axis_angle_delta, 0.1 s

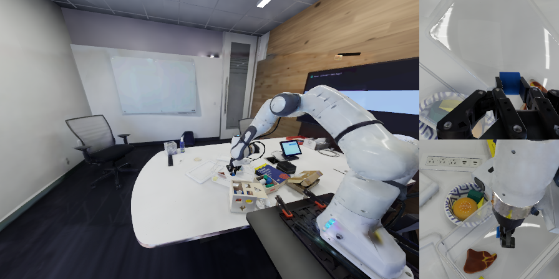R 608 148 60, 2 0 -100, -3 100 0, 29. Camera -166 586 700, 90 -26 -36, -27 -96 2

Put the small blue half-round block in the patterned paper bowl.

position: -0.1 -0.9 7.9; rotation: 0.00 0.23 0.97 9.1; gripper: 0.0
